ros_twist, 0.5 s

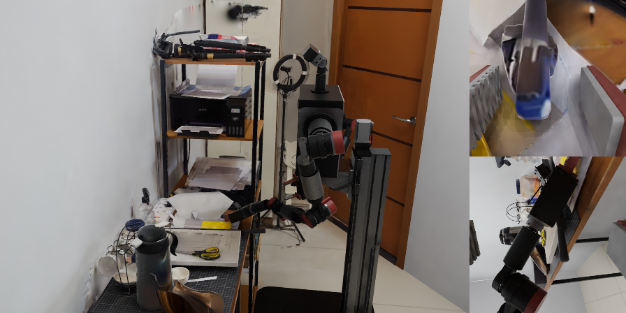R 115 -196 120, 80 57 -17, -14 -10 -98, 70. L 366 -96 15, 69 -49 -54, -58 -82 0, 43. Camera 84 1768 1005, 13 -93 -34, -99 -14 0

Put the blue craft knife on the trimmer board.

right_twist: {linear: {x: 0.000, y: 0.000, z: 0.000}, angular: {x: 0.00, y: 0.00, z: 0.00}}
right_gripper: {position: 0.070}
left_twist: {linear: {x: 0.007, y: 0.000, z: 0.004}, angular: {x: 0.01, y: -0.03, z: 0.00}}
left_gripper: {position: 0.000}
